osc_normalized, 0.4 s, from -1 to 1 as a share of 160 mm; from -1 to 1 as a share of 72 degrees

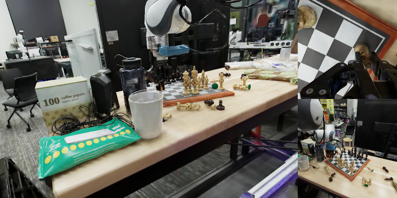R 543 164 67, 0 0 -100, -17 99 0, 21. Camera -70 576 275, 82 -47 -33, -52 -85 -8

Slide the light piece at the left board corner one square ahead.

[0.047, -0.015, 0.080, 0.000, 0.001, 0.001, 0.99]
